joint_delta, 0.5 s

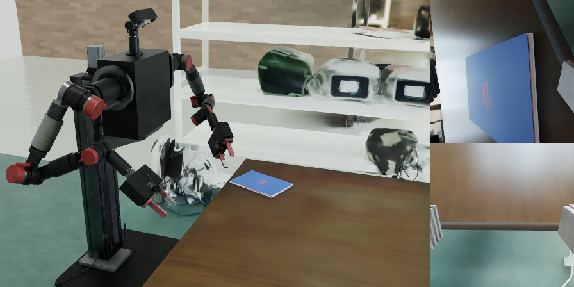R joints 66 -70 -71 -136 28 64 1, 310 -389 101, 78 3 -63, 3 -100 -1, 70. L joints -89 -48 164 -131 28 41 33, 345 138 78, 56 -65 -51, -47 26 -84, 67. Camera 948 -1675 849, -32 88 -34, 94 34 0

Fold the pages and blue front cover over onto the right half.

L504502491486480503519503
